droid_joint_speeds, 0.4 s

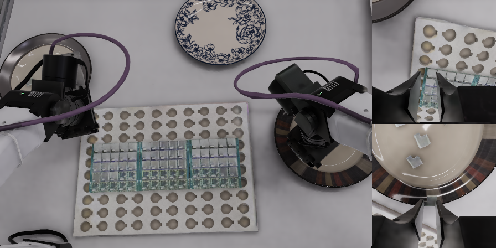R joints 34 95 61 -55 17 84, 240 -165 68, 16 -25 -95, -77 -64 4, 18. L joints -7 82 49 -33 -8 -18, 288 286 77, 39 8 -92, 24 -97 1, 22. Camera -2 5 854, 36 9 -93, 4 -100 -8

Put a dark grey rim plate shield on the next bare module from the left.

[0.34, 0.04, 0.01, 0.44, -0.32, -1.62, 0.85, 0.40, 0.70, 0.77, -0.04, 0.10, 0.28, 0.66]
